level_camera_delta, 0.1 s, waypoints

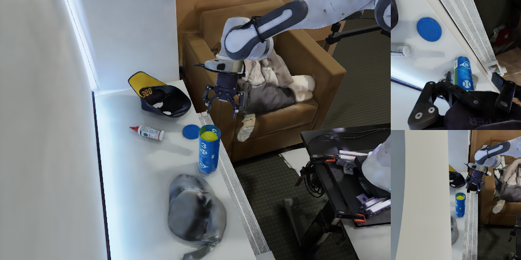R 92 811 780, -15 86 -49, 95 -2 -32, 88. Camera 973, 0 75 66, 100 0 0

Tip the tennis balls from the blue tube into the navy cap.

R503511465458527523499
